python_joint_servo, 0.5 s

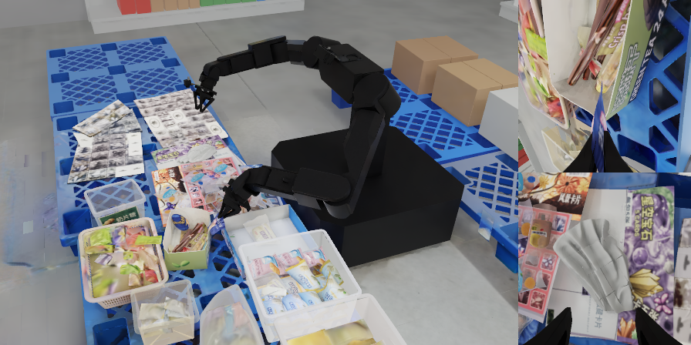R joints -19 71 25 -80 -84 13 56, 425 -495 232, 44 26 -86, 17 -96 -20, 47. L joints 52 -37 -71 90 4 -31 -51, 527 167 166, 66 -5 -75, -74 13 -66, 4. Camera 867 1484 1270, -28 -78 -56, -94 34 0
right.servo_j([-0.331, 1.247, 0.440, -1.398, -1.465, 0.227, 0.974])
right.gripper.move(0.047)
left.servo_j([0.905, -0.647, -1.239, 1.568, 0.063, -0.543, -0.883])
left.gripper.move(0.004)

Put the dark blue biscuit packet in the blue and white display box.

right.gripper.move(0.048)
left.servo_j([0.513, -0.837, -1.203, 1.814, -0.179, -0.161, -0.946])
left.gripper.move(0.002)
